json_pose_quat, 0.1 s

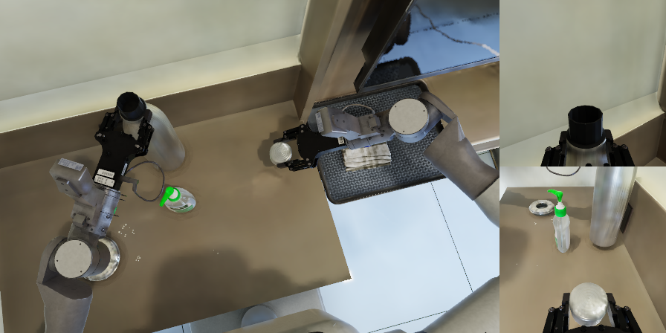R 389 -136 220, 11 88 -47, 99 -11 1, 45. L 485 125 366, 85 -52 6, -52 -85 1, 45. Camera 169 -10 1022, 25 -6 -97, -24 -97 0
{"right": {"position": [0.389, -0.136, 0.220], "rotation": [0.339, -0.637, -0.573, -0.388], "gripper": 0.045}, "left": {"position": [0.485, 0.125, 0.366], "rotation": [0.200, 0.662, -0.182, 0.700], "gripper": 0.045}}

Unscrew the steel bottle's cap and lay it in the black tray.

{"right": {"position": [0.381, -0.156, 0.186], "rotation": [0.344, -0.635, -0.581, -0.374], "gripper": 0.000}, "left": {"position": [0.487, 0.159, 0.368], "rotation": [0.165, 0.669, -0.150, 0.709], "gripper": 0.000}}
